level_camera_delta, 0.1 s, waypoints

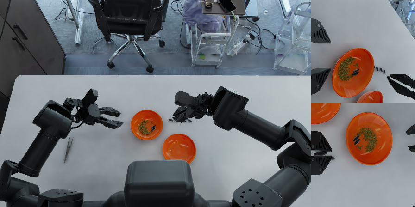R 99 1063 415, -47 88 7, 14 -1 99, 8. L -165 1080 409, 73 68 9, 33 -23 -91, 49. Camera 1150, 0 91 41, 100 0 0

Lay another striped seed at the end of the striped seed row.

R592527517499539500495 L534473533460488526481
